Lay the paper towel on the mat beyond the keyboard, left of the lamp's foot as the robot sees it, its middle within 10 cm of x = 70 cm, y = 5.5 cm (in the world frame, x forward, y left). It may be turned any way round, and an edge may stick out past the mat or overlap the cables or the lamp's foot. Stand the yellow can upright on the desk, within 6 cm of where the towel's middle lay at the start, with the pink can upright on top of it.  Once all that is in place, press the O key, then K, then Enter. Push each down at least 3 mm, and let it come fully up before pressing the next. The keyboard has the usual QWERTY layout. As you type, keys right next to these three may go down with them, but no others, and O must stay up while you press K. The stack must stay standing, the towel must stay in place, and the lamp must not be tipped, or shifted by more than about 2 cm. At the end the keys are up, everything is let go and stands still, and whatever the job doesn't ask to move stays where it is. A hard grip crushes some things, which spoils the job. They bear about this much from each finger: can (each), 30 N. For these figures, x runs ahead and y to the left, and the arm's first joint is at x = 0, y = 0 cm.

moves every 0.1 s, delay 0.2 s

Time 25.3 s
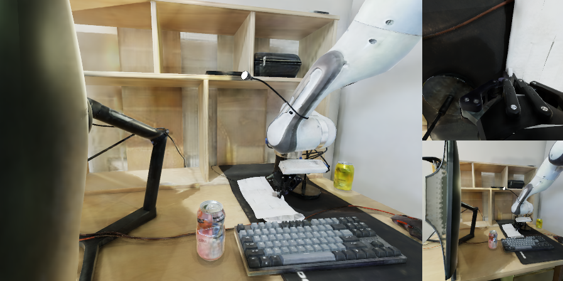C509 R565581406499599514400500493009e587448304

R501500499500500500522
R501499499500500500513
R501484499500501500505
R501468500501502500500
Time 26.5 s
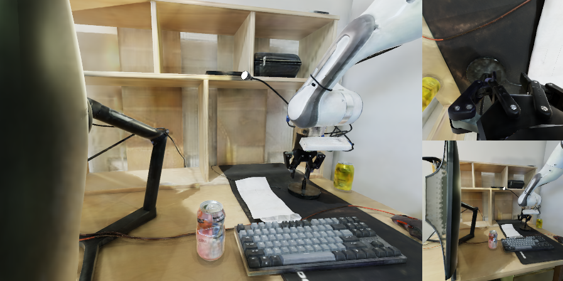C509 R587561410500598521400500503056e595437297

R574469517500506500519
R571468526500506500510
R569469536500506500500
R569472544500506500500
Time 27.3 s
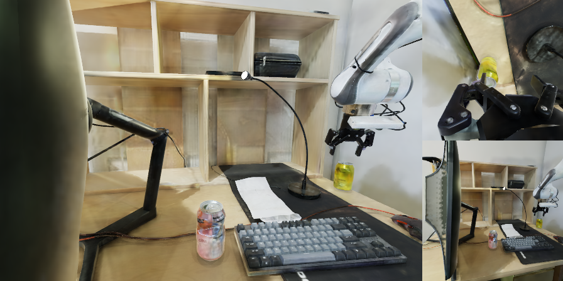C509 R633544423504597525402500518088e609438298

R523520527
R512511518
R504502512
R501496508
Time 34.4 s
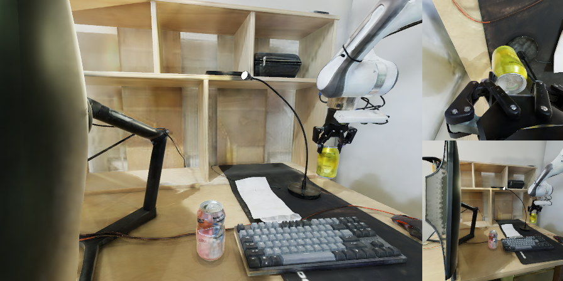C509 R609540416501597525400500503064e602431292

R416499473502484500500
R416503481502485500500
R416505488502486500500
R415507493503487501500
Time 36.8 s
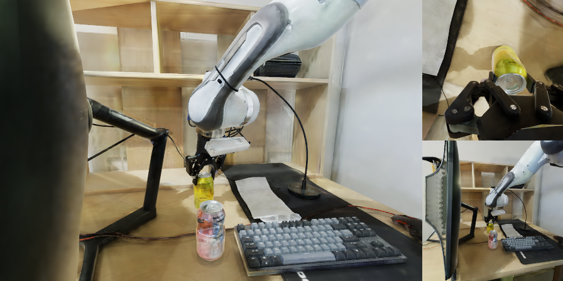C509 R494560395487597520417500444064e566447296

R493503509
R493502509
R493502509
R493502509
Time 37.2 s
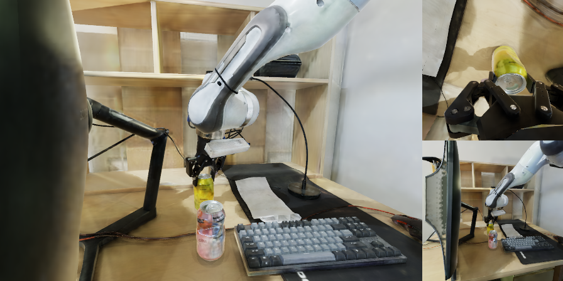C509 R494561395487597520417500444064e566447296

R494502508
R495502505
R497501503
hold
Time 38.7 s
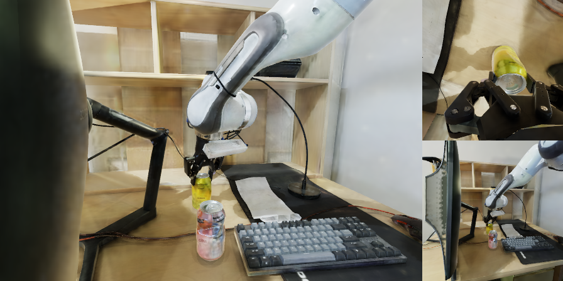C509 R492562397485597521417499444064e566450298

R501500498500500499523
R501499498500500500513
R503484495500501500505
R505469491
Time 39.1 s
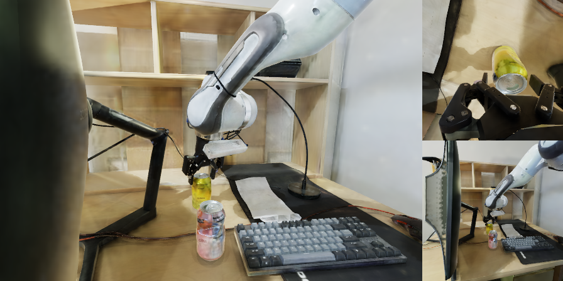C509 R492562397485597521417500444086e566449297

R509459475500499500500
R514453457
R519459433499496499500
R524467416498495499500
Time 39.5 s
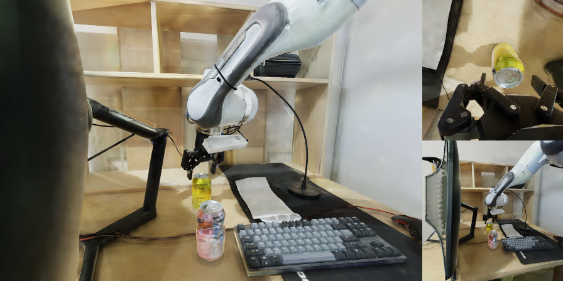C509 R491556396485596523417500444088e567445295

R527474405499495499500
R529478400499495500500
R529487403500495500500
R528494407500495500500
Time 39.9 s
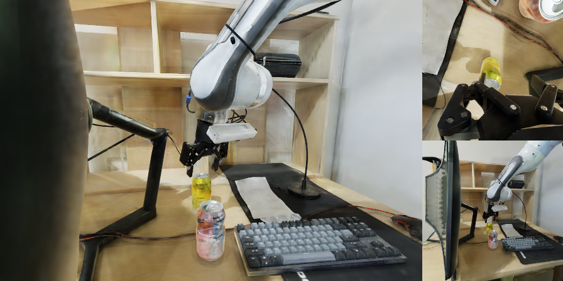C509 R494548376484597520420500439088e572431284

R523505426500496501500
R518513444501497501500
R512510467
R507504484
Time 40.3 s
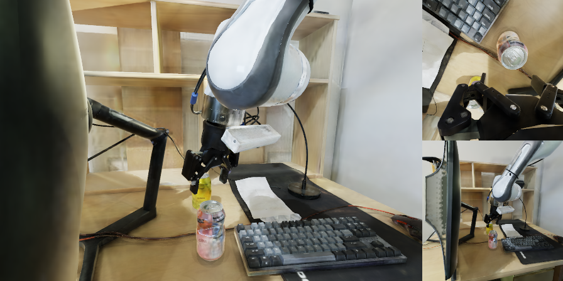C509 R499549351484597519424500434088e577420272

R504496496
R502492501
R501490503
R502492502
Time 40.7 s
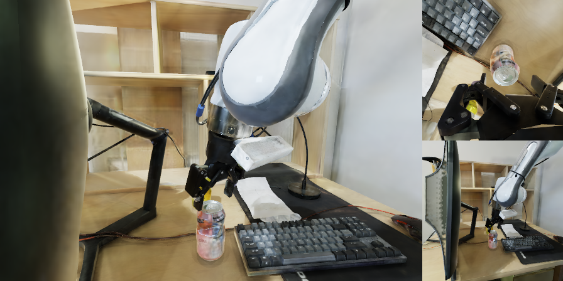C509 R501552344483597518425499434088e577419269

R502495501
hold
hold
R499502499
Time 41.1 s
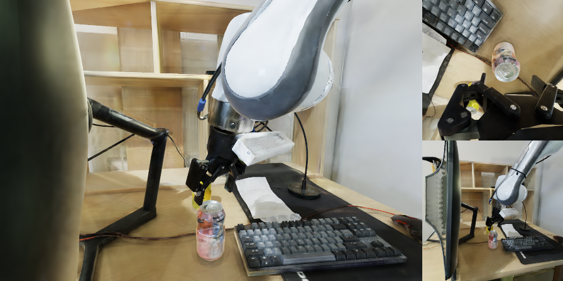C509 R502550345483597520425500434088e578418268

R499502500
hold
hold
hold
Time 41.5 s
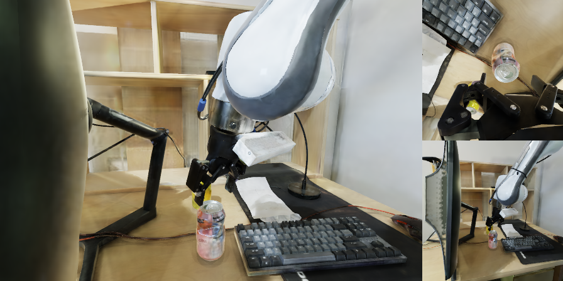C509 R502550345483596520425500434088e578418268

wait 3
R497509503
R495517504
R494525506
R492531508
R492529509
R491525510
R492516509
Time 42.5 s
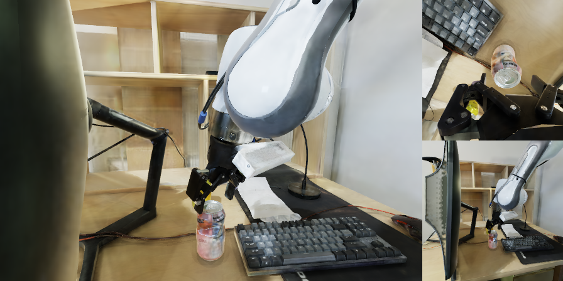C509 R502556345483597520425500434088e576420270

R493509508
R494504507500499500495
R495502507500499500495
R495502506500499499490
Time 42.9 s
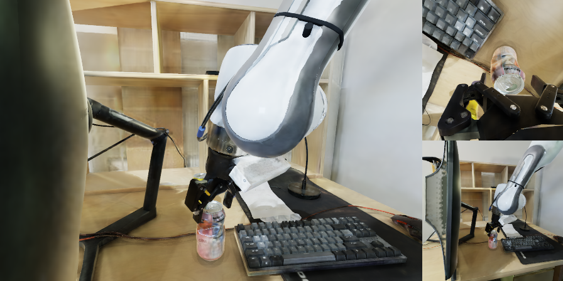C509 R501561346483597519425499434088e574423274

R496503505500499499493
R498503503500499499488
R500503501499500499494
R501501500499500499490
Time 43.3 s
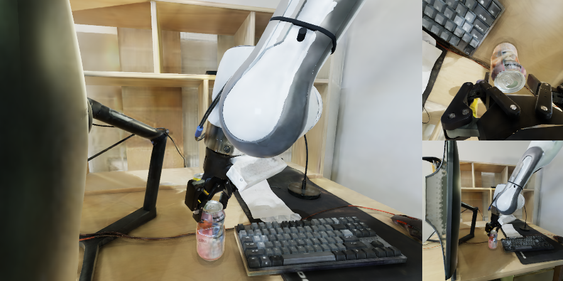C509 R499561347482596520425500434076e573424275

R502500500500500499494
R502499499500500499494
R503500499
R503488498
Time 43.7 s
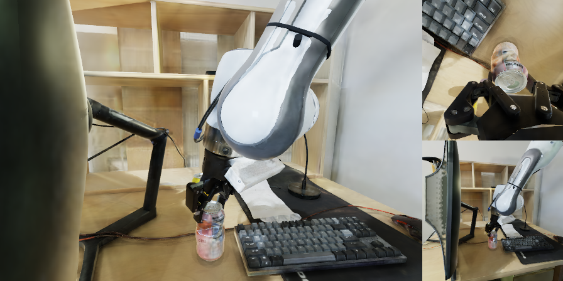C509 R499561348482596520425500433065e573424276

R503477498
R503461498
R502447497
R502455496
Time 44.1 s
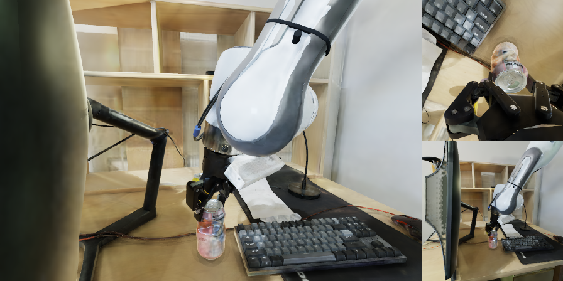C509 R499560348483597520425501434065e573423275

R503469494
R503485493
R504495493
R504499493
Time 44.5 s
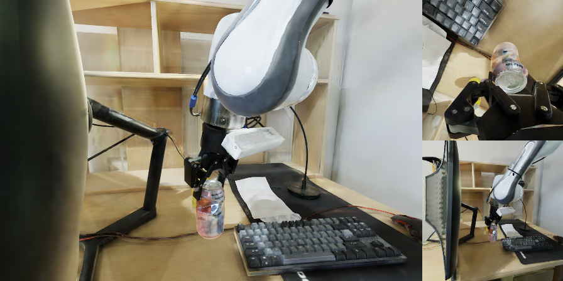C509 R499548349484596521424502435065e577419269

R503499493
R503498494
R502497495
R502496497
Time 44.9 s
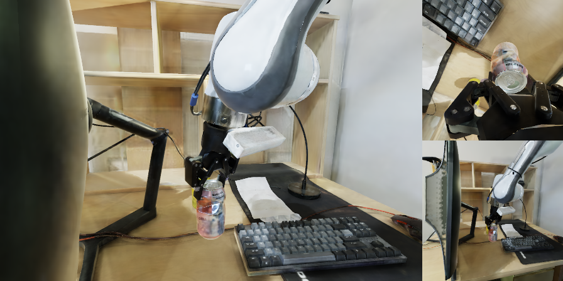C509 R499548348484597520425501434065e577419269

R501497499
R500498500
hold
hold
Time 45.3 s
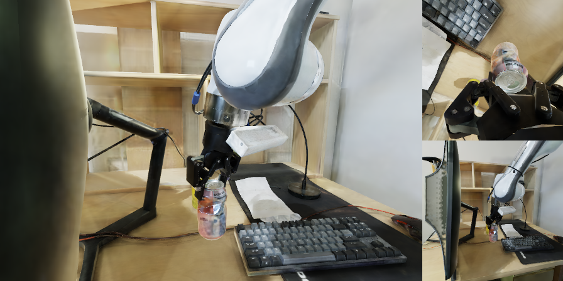C509 R500547347483597519425500433065e578418268

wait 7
R497489511500502501500
R496478522
R493460539500504500500
R492447551499504499500
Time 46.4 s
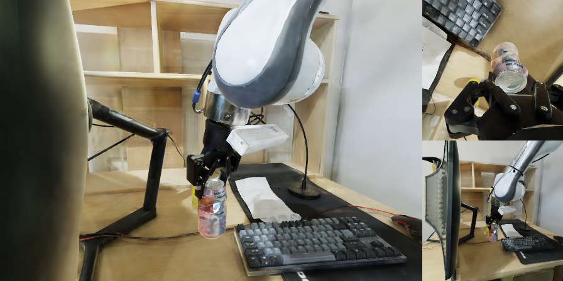C509 R499546348483596520425500434065e578418268

R490442561498504498500
R488443567498504498500
R485457574498505498500
R483474581497506498500
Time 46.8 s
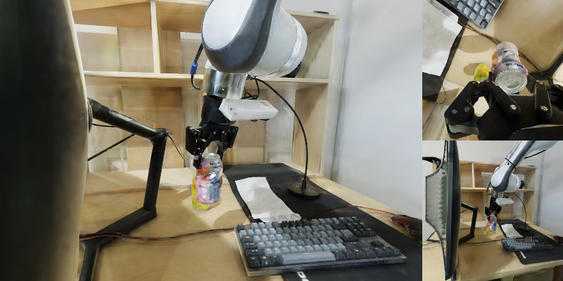C509 R498532362482596522422500438065e579419269

R482494583497506498500
R482508584497505498500
R485522567497504498500
R488530551498502497500
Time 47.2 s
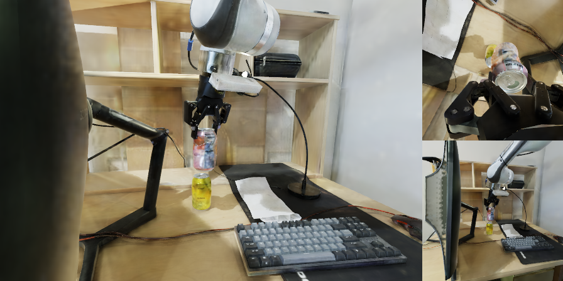C509 R494520383483596523418499442065e576424277

R492525531499501497500
R495516518499500496500
R498506510500500496500
R500500506500499496500
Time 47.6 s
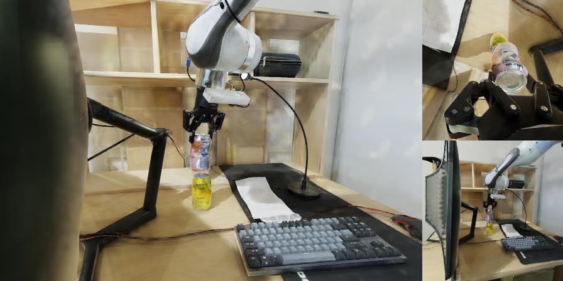C509 R491526396482596522417497445065e572435288

R501500504500499495500
R502501502499499495500
R501503503499500496500
R501504503
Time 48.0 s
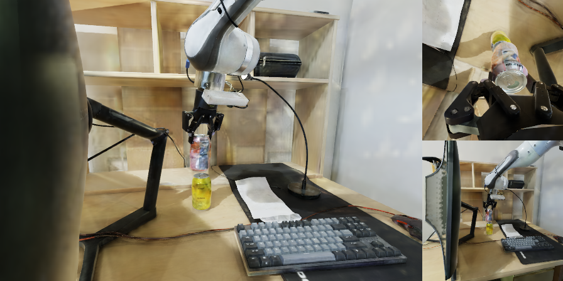C509 R490526398483596522417498444065e571436290

R501503503
R501502502
hold
hold
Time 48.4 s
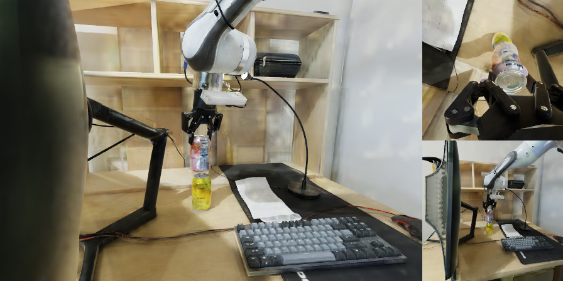C509 R490527398486597521417500444065e569438290

R501499499
R500499498
R501499498
R501499498
R501499498
R501499498
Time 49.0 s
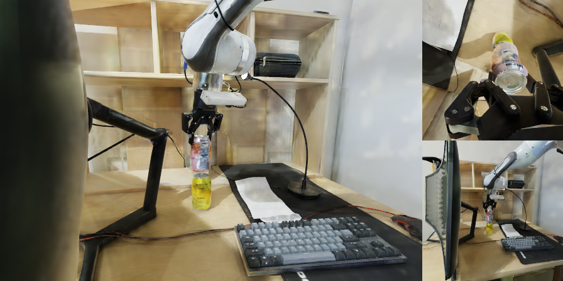C509 R490527399486597521417500444065e569438291

R501499498
R501503498
R501506498
R501508497
R501511497
R501511498
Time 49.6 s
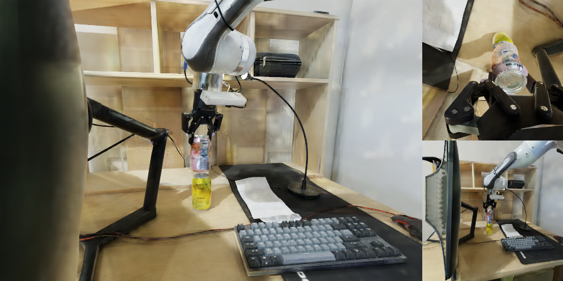C509 R490527399486597521417500445065e569438291

R500510499
R500509501
R499508501
R499507502
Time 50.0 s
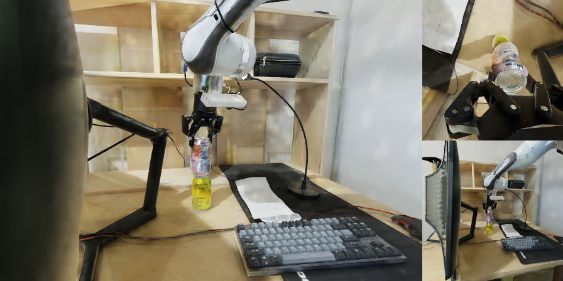C509 R491529398486597520417500445065e569438291

R499506502
R499505502
R499504502
R499504502
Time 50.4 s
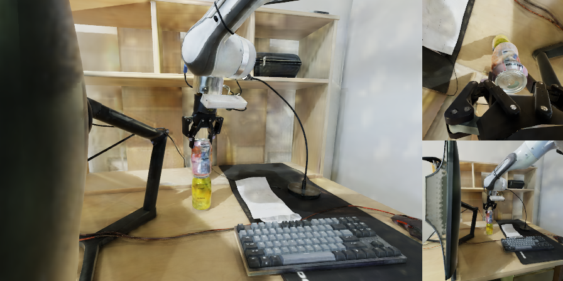C509 R491530397487597520417500445065e569439291

R499504503
R499503502
R499501501
hold
hold
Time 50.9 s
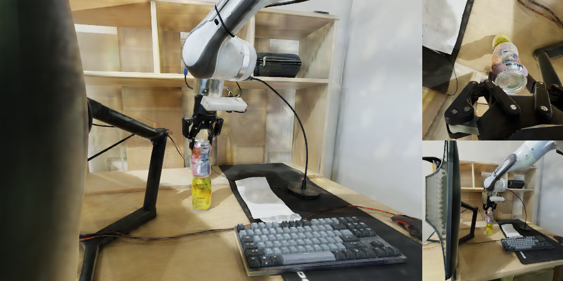C509 R491531398486597521417500445065e569439291

hold
hold
R500499500500500500524
R500499500500500500524
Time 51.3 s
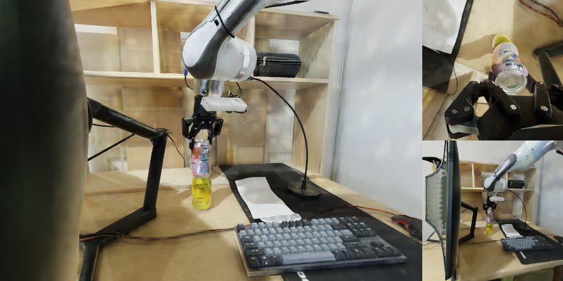C509 R491531398486597521417500445065e569439291

R500499500500500500522
R500499500500500500513
R503484496
R505468492
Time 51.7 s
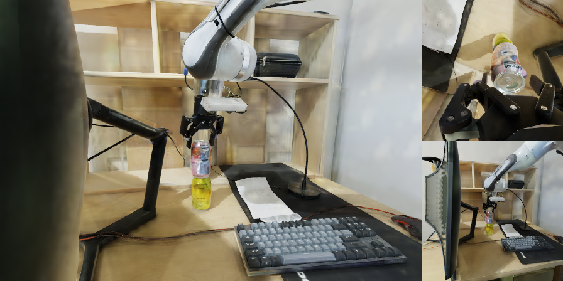C509 R491531398486597521417500445086e569438291

R521462482497503499500
R537462469494506498500
R557484456488511496460
R570505447483515495460
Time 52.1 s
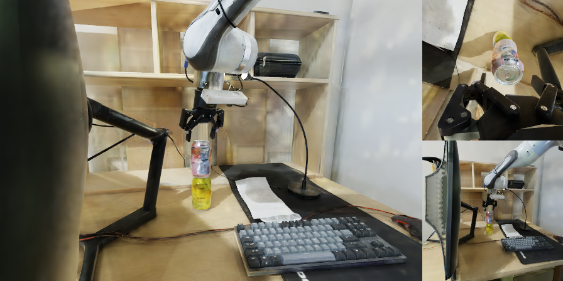C509 R492525398486596523416500446088e571436289

R577524442482515495460
R577535441483514495460
R575540440485513496460
R572540440486512497460
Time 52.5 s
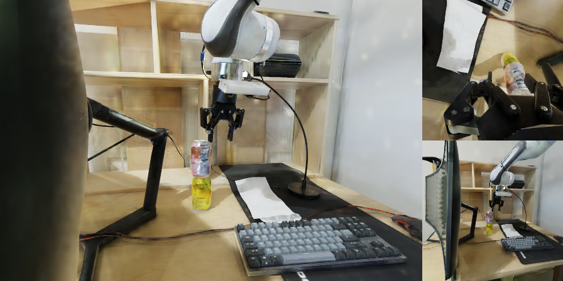C509 R510526388493599512409499458062e577427282

R569539442486513498460
R567538444487514498461
R565538447487514498470
R563538449487515498479
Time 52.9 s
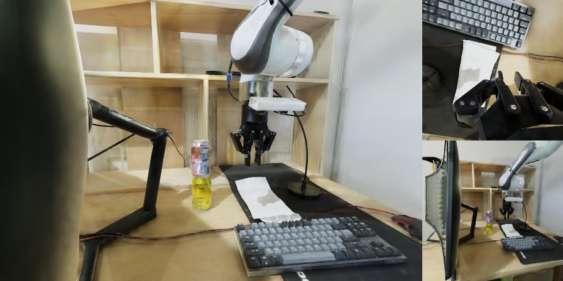C509 R533540373500600498405500470025e582423278

R556538453488514499489
R550539458489514499500
R539537466493510500500
R530536473496506501500
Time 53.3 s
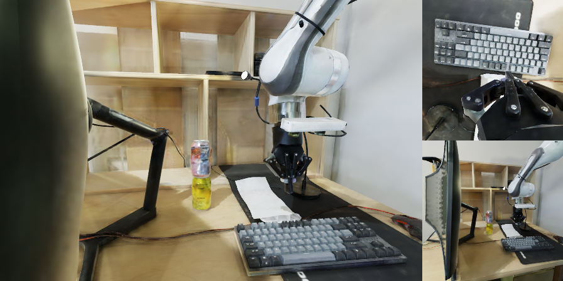C509 R554554359504599484401501484000e586421277

R521534479499503502500
R516534483499501503500
R508524490500500503500
R502514496500499503500
